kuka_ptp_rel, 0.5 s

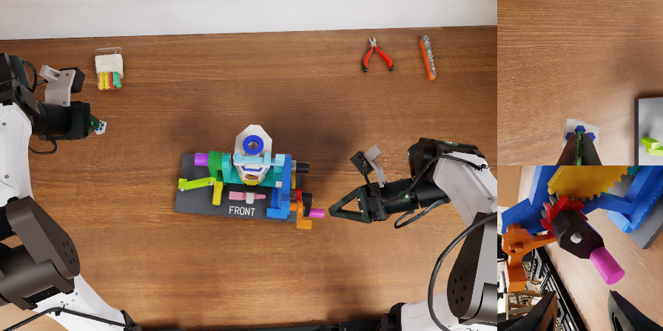R joints -11 97 56 -74 -58 -46, 235 -151 136, -5 87 -48, 32 -45 -84, 35. L joints 19 111 97 -60 27 20, 429 325 155, 36 -36 -86, -13 -93 33, 3. Camera 33 35 906, 36 -2 -93, -4 -100 1

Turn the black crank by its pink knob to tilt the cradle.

R: GRIP(36.0)
L: PTP_REL {A1 1.04, A2 -10.97, A3 -11.63, A4 -0.34, A5 8.71, A6 7.34}
L: GRIP(0.0)
